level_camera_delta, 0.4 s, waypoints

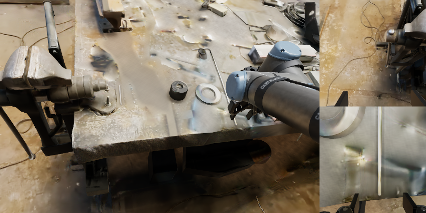R 409 668 470, 0 100 -6, 100 0 9, 65. L -454 337 169, -16 88 45, 95 0 33, 88. Camera 712, 12 80 58, 99 -15 0

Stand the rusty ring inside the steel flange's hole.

R474460636502473502501 L500500500500500500501
